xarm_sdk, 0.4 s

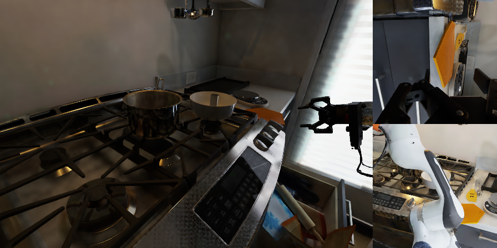R 480 -360 42, 86 34 -38, 35 13 93, 73. Camera 158 402 324, 75 -49 -45, -52 -85 4
arm.set_servo_cartesian([479.6, -359.6, 41.5, 112.1, -0.5, 111.2])
arm.set_gripper_position(704)

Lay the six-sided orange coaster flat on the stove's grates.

arm.set_servo_cartesian([509.9, -344.7, 5.6, 106.5, -0.2, 111.3])
arm.set_gripper_position(613)
